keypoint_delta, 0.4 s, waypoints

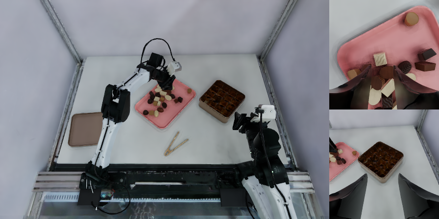R 298 704 381, 3 10 99, 100 4 -4, 54. L 3 906 684, 67 70 24, 37 -4 -93, 39. Camera 957, -3 87 50, 100 3 0

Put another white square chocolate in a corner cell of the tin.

R500500500504500500495499500 L518525510504496506498493514
